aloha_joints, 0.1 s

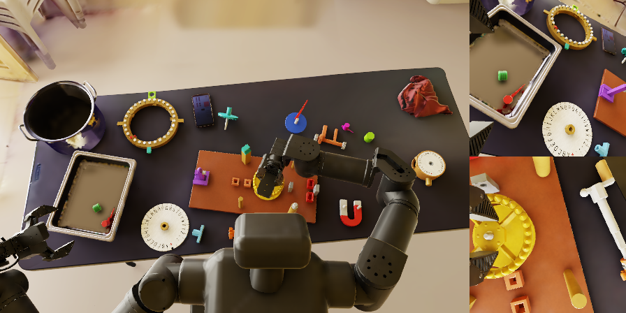R joints -71 -36 92 -105 18 5 82, 389 -50 84, 0 0 -100, 38 93 0, 42. L joints 60 41 79 -94 13 -22 -85, 187 608 242, 53 -27 -81, -82 -42 -40, 108. Camera -47 52 1351, 39 2 -92, 1 -100 -2
[1.044, 0.720, 1.374, -1.644, 0.228, -0.382, -1.480, 1.00, -1.237, -0.636, 1.600, -1.825, 0.316, 0.079, 1.436, 0.39]

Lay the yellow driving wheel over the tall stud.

[1.044, 0.720, 1.374, -1.644, 0.228, -0.382, -1.480, 1.00, -1.232, -0.632, 1.604, -1.819, 0.322, 0.081, 1.431, 0.00]
